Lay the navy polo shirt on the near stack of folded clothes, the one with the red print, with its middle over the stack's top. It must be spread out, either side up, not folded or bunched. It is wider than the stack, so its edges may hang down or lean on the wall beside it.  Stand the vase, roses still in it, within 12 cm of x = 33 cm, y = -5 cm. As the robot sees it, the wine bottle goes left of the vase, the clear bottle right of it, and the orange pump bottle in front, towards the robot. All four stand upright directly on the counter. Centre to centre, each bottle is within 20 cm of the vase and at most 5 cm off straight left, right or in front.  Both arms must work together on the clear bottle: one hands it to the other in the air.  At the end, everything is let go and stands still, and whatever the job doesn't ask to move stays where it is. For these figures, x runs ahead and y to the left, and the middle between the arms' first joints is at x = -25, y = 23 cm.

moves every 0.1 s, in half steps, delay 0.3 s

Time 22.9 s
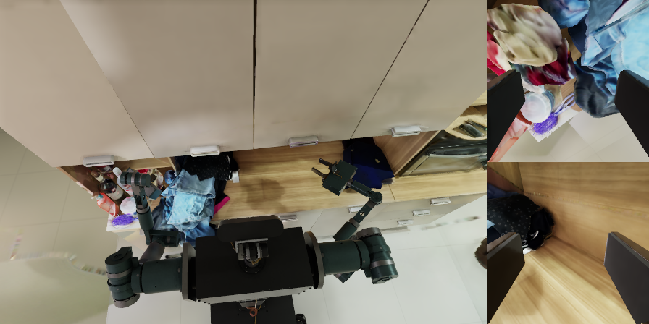C560 R578776406423508563564499577056e581805305 L388782381498594533579522442062e396790323

hold
hold
hold
hold
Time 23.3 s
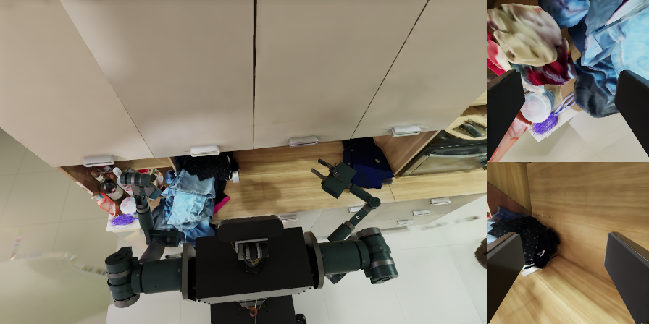C560 R577773403422501563563499578056e575804304 L388782381498594533579522442062e396791323

L496508502502498496500e497506492
L479526508505492488500e485518470
L459546510510484479500e471530445
L439556508517474474500e464540420
L421558502519468470500e458542403
L406548492521464468500e454536395
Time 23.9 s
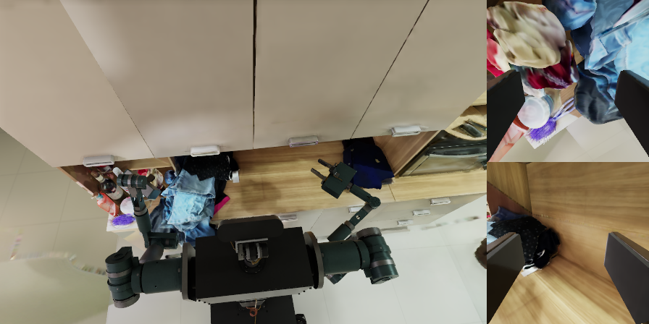C560 R577773403422501563563499578056e575804304 L384787383504592538584518448062e392794316

L401532484523462472500e458526395
L404518478522466478500e464518402
L420506478518474484500e473510425
L449504483509482491500e484504456
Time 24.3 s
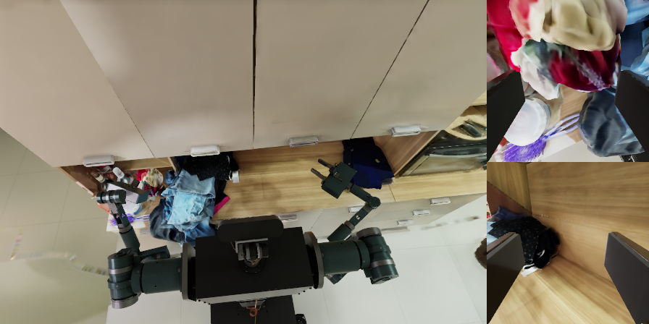C560 R577773403422501563563499578056e575804304 L366796384512581557596504474062e385801297

L481502492502492498500e494500483
L496502498
hold
hold
